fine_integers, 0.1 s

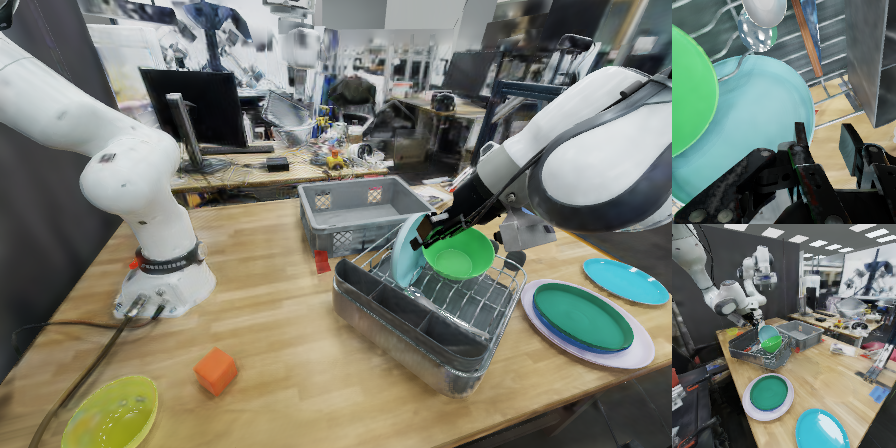R 544 294 220, 39 34 -86, -27 93 25, 30. Camera 187 577 536, 80 -24 -55, -27 -96 2
54425,29385,22042,-2859,26488,4299,2957

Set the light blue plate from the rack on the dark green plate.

55413,29725,21831,-2568,26320,4583,2950
